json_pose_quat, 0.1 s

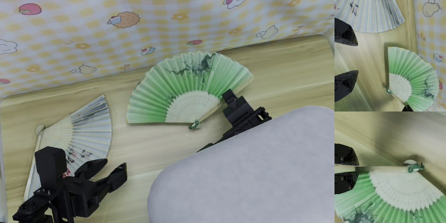R 333 -137 91, 57 -8 -82, 72 54 45, 10. L 215 178 107, 45 -50 -74, -36 -86 36, 49. Camera 137 63 889, 23 -4 -97, -17 -99 0
{"right": {"position": [0.333, -0.137, 0.091], "rotation": [0.280, 0.469, 0.831, 0.110], "gripper": 0.010}, "left": {"position": [0.215, 0.178, 0.107], "rotation": [0.231, 0.926, -0.124, 0.273], "gripper": 0.049}}

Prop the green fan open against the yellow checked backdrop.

{"right": {"position": [0.355, -0.135, 0.101], "rotation": [0.352, 0.442, 0.815, 0.131], "gripper": 0.000}, "left": {"position": [0.215, 0.177, 0.109], "rotation": [0.232, 0.924, -0.125, 0.275], "gripper": 0.050}}
